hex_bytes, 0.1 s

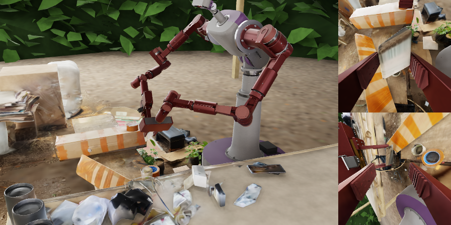R -120 698 1766, 14 68 -72, -23 73 64, 53. L -109 744 1686, -33 74 58, 91 10 40, 45. Camera 1058, 0 34 94, 100 0 0

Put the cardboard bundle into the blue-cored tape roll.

8007F580880080080072980D81180D80080080090A
